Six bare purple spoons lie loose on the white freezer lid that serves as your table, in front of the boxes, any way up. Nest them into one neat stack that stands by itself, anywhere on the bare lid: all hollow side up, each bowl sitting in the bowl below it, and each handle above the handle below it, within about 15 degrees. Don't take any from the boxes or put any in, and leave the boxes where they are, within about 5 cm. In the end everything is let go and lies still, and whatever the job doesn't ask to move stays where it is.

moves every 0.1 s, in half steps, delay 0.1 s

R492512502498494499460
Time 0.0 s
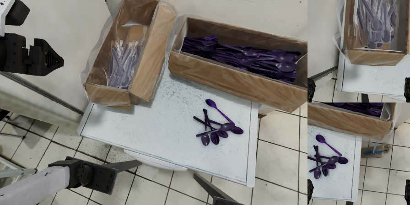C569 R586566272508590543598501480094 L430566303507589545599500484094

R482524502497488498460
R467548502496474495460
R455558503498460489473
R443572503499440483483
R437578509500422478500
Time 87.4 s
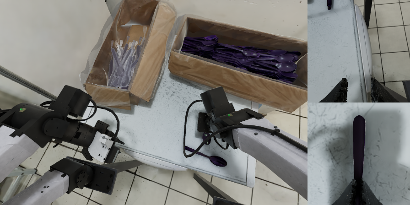C569 R540644282501597524600501492007 L465617256558578479463503407027

R503444449495414489495
R501458441495402489495
R500472431493398488495
R498490420492396487495
R495500417492396490495
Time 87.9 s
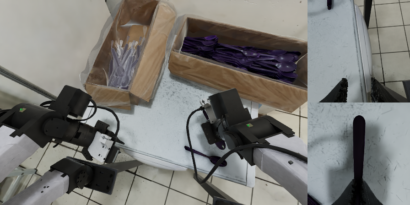C569 R541635275497597524589491544007 L465617256558578479463503407027

R489506423496406492495
R484510430496416495495
R481514442497432498495
R475518450497444501495
R478512464498462503495
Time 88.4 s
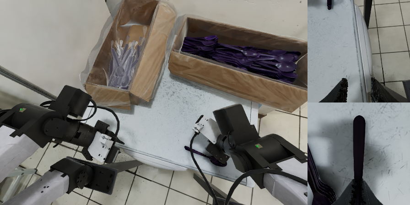C569 R541637265495598520562488578007 L465617256558578479463503407027

R481506475498476506495
R484498485502486508495
R486498486502490508495
R486498486502492508495
R484498487500494507495
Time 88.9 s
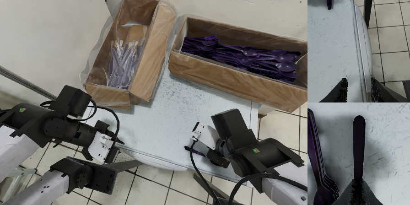C569 R540638262494598518553488584007 L465617256558578479463503407027

R487498491500496507495
R491500496
R495500497
hold
hold
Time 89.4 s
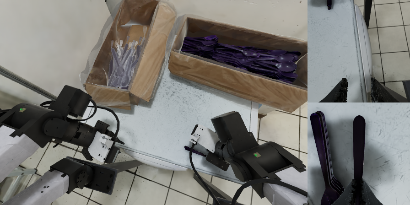C569 R538638260490598517551490585007 L465617256558578479463503407027

hold
hold
R485502483503490499495
R468502462506480499495
R463514454503476495495
R470522458498480492495
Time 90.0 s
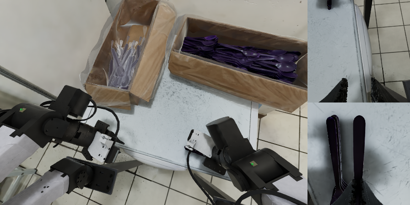C569 R533638255487598517541489591007 L465617256558578479463503407027

R489524481495494489495
R503524495492502487495
R512524503492506487495
R512520508493506488495
R508512513497506491495
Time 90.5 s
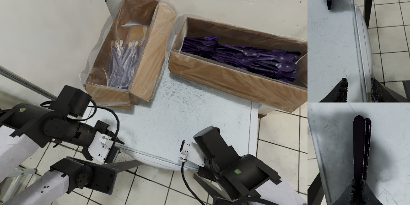C569 R530643251490599511535493593007 L465617256558578479463503407027

R507510514497506491495
R506506516497506491495
R505504518498506492495
R505500518500506493495
R506500516502506494495
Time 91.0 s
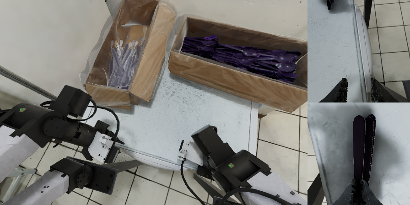C569 R531644250491599508535495594007 L465617256558578479463503407027

R506498516502506494495
R506498516502506494495
R506498513502506494495
R507500507502504494495
R506502502
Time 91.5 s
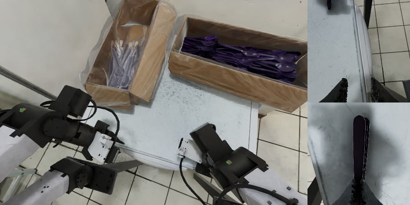C569 R530644252493599509536494593007 L465617256558578479463503407027

R504500501
hold
hold
hold
hold
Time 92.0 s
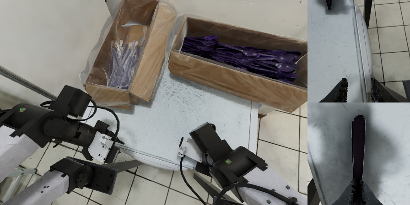C569 R531644253495599510537493593007 L465617256558578479463503407027

R501502498
R501504498
R502506497
R503510495
R503508495
R504508493
R503508492
R503508492
R503508492
R504508493
R506508492
R504506491
R502504494
hold
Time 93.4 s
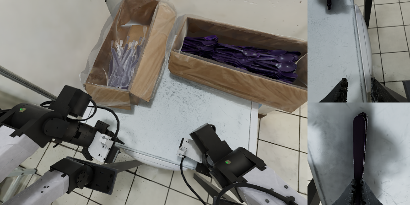C569 R531645252495599509537493593007 L465617256558578479463503407027

hold
hold
R501500498499500502522
R501500498499500502522
R500500500500500500516
hold
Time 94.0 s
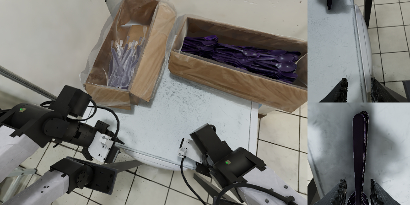C569 R532646252495599509537493593027 L465617256558578479463503407027

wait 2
R500496500
R500492500
R499488502
R498480503
R498470503
R497460505
R496446509505500503500
R497436515508502506500
R506422521513504509500
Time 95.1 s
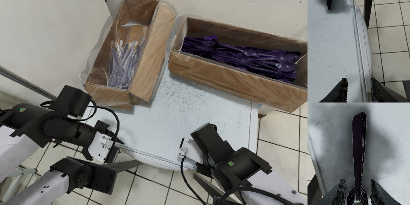C569 R531641253494599511537492593027 L465617256558578479463503407027

R513412528517504511500
R515412532518504509500
R513416530516502508500
R511432524513500506500
R508442517508500506500
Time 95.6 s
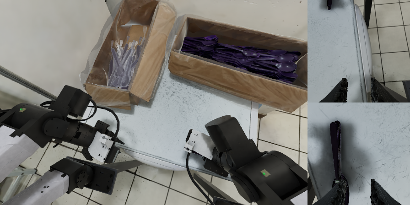C569 R534627259489597523542484589027 L465617256558578479463503407027

R503458509505498503500
R499468504
R496474502
R495476504
R494476506504500505500
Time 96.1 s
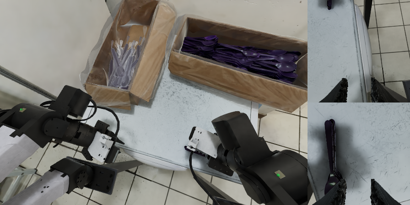C569 R535625260490597523541483590027 L465617256558578479463503407027

R493474507506500506500
R494478506504500505500
R494486501
R497496498
hold
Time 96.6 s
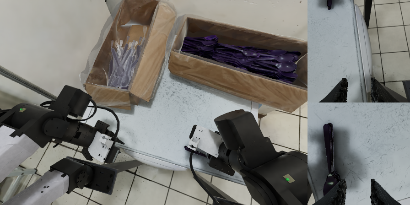C569 R535622261488596525541482589027 L465617256558578479463503407027

hold
hold
hold
hold
hold
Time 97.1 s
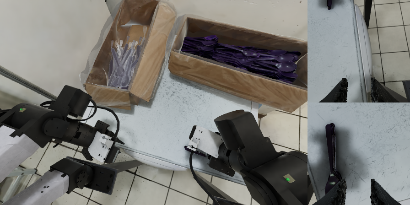C569 R535622260488596524541483589027 L465617256558578479463503407027

hold
hold
hold
hold
hold
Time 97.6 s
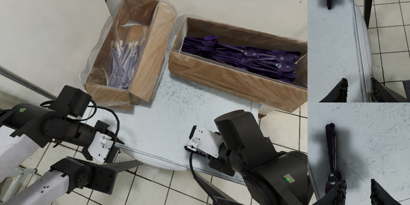C569 R535622260488596524541483589027 L465617256558578479463503407027

hold
hold
hold
hold
hold
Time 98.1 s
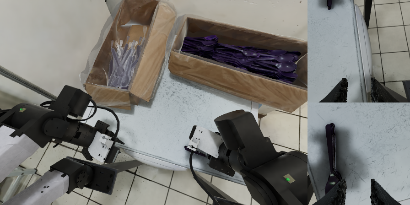C569 R535622260488596524541483589027 L465617256558578479463503407027

done
